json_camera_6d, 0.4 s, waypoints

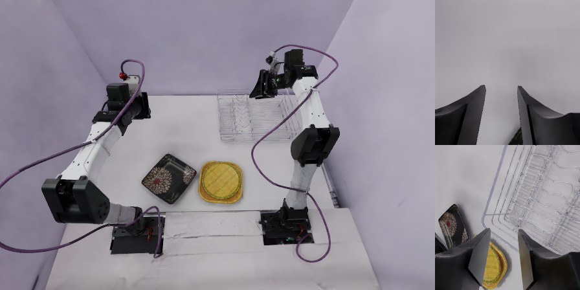R 165 -221 825, -66 -7 75, 75 -4 66, 36. L -313 -149 791, -1 -44 90, 100 -1 1, 40. Camera 852, 2 -52 -85
{"right": {"position": [0.165, -0.221, 0.825], "rotation": [0.018, -0.997, -0.076, 0.752, -0.037, 0.658], "gripper": 0.036}, "left": {"position": [-0.313, -0.149, 0.791], "rotation": [-0.009, -0.899, -0.438, 1.000, -0.014, 0.007], "gripper": 0.040}}

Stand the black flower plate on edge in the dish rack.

{"right": {"position": [0.107, -0.191, 0.826], "rotation": [-0.059, -0.997, 0.045, 0.676, -0.007, 0.737], "gripper": 0.036}, "left": {"position": [-0.309, -0.144, 0.784], "rotation": [0.033, -0.902, -0.430, 0.999, 0.037, -0.002], "gripper": 0.040}}
